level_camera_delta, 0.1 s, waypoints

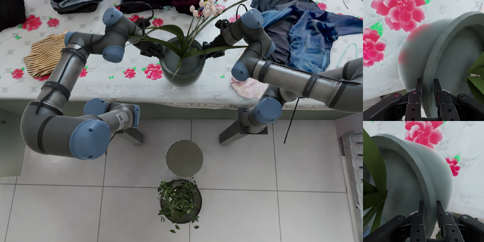R 120 886 555, -53 85 0, 85 53 -1, 20. L -99 886 558, 54 84 -1, 84 -54 0, 20. Camera 1126, 1 97 24, 100 -1 0

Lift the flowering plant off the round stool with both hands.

R496500501502500501480 L503503502501500499480
